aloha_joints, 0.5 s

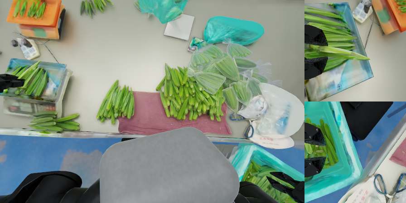R joints 70 -25 -59 -95 -4 -11 71, -1 -588 73, 29 24 -93, 64 -76 0, 23. L joints 41 78 48 -92 32 50 -43, 425 665 219, 50 3 -86, -34 -91 -23, 23. Camera 153 11 862, 27 1 -96, 3 -100 0
[0.713, 1.360, 0.834, -1.598, 0.561, 0.872, -0.751, 0.25, 1.223, -0.438, -1.028, -1.661, -0.069, -0.194, 1.245, 0.25]

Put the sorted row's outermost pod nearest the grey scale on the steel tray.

[0.756, 1.556, 0.559, -1.198, 0.778, 0.467, -0.627, 0.13, 1.223, -0.438, -1.028, -1.661, -0.069, -0.194, 1.245, 0.26]
